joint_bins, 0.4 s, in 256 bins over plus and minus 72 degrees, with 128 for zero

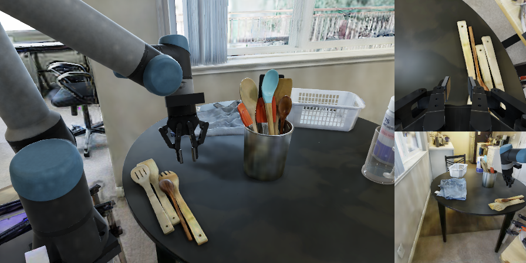R joints -200 -101 138 -121 -111 106, 306 -59 130, -21 -31 -93, -82 57 0, 28. Camera -118 -486 506, 66 60 -45, 67 -75 -3

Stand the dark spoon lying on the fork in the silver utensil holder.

136 132 130 129 123 134 84
